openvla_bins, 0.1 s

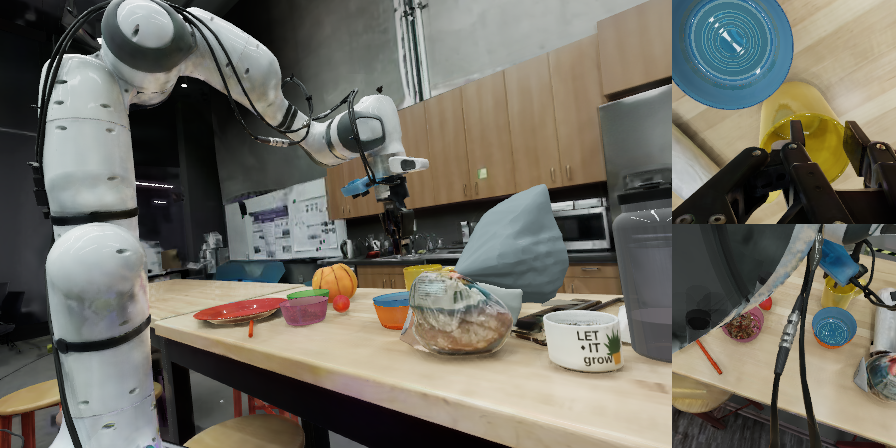R 149 59 825, 17 98 5, -25 -1 97, 34. Camera 195, -12 -99 3

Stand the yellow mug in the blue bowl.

130 128 133 126 124 129 100
